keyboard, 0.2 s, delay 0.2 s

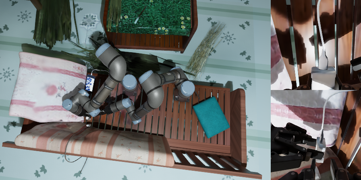R -334 1639 211, -89 37 -28, 35 93 11, 29. L -399 1654 201, 28 95 -17, 94 -30 -16, 38. Camera 1750, 0 97 25, 100 0 0

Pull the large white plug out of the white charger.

R> a2 w4 e1 x1 L> i1 e2 x37
